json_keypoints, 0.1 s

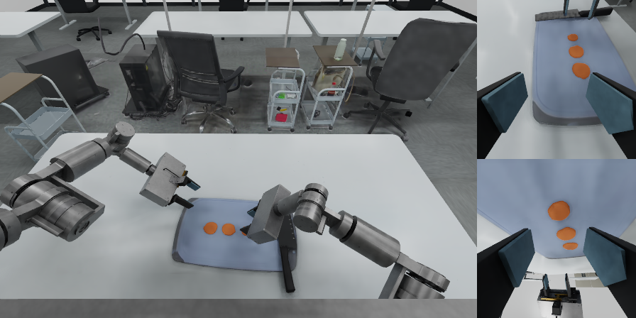R 418 -32 70, 21 49 -85, -93 38 -1, 55. L 505 159 89, -14 -72 -68, -98 17 2, 66. Base. Camera 71 0 729, 69 0 -73, 0 -100 0
{"right": {"points": [393.4, -91.0, 171.9, 452.7, -46.5, 70.4, 383.4, -18.1, 70.0]}, "left": {"points": [522.0, 245.5, 170.5, 462.8, 166.5, 89.8, 547.6, 151.6, 88.2]}, "base": [0.0, 0.0, 0.000]}

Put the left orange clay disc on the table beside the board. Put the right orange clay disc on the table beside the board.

{"right": {"points": [393.4, -91.0, 171.9, 452.1, -46.2, 70.4, 384.0, -18.5, 69.9]}, "left": {"points": [518.4, 237.2, 170.0, 459.2, 164.3, 83.9, 543.7, 149.8, 80.8]}}
